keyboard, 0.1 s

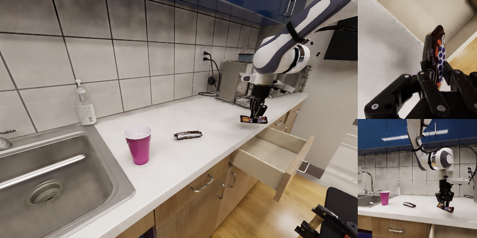R 365 286 624, 0 100 -3, -11 -3 -99, 30. Camera 541, 1 42 91, 100 -2 0

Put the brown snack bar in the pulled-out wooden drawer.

> d11 e1 x30
